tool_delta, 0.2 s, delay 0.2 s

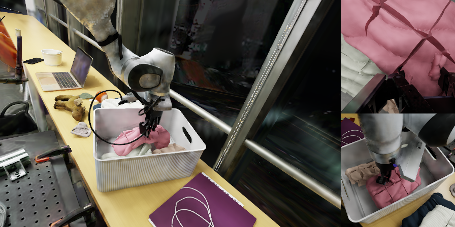R 4 447 568, 1 100 0, 41 0 91, 46. Camera 548, 11 49 86, 98 -21 0

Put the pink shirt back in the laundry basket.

R501499498500500500462
